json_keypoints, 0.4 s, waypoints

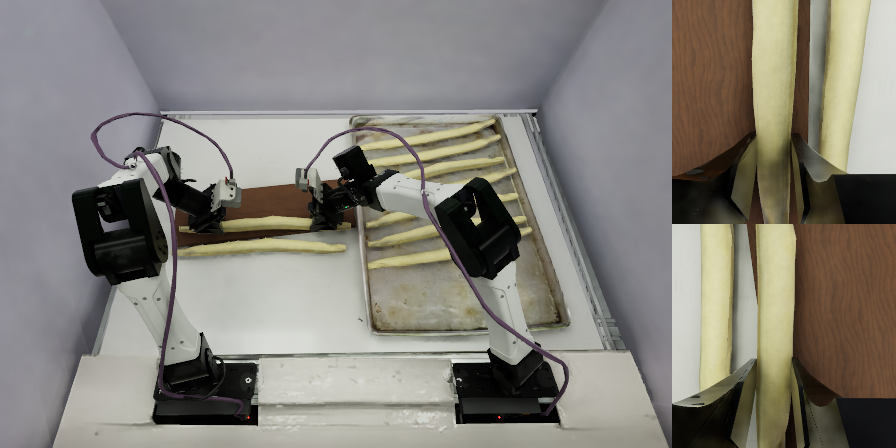R 367 95 41, -3 82 -57, 100 -1 -6, 27. L 360 318 39, 5 -61 -79, -99 -13 4, 27. Camera -109 45 859, 50 -1 -87, -1 -100 1
{"right": {"points": [369.9, -3.8, 109.1, 343.2, 95.0, 42.1, 390.5, 94.3, 39.0]}, "left": {"points": [354.1, 391.0, 134.3, 336.4, 315.4, 39.8, 383.3, 321.3, 38.1]}}

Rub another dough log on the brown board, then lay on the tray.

{"right": {"points": [374.8, -0.5, 112.8, 359.3, 99.0, 45.5, 391.7, 98.5, 45.2]}, "left": {"points": [359.4, 390.4, 133.7, 351.6, 316.4, 38.2, 383.6, 320.5, 37.9]}}
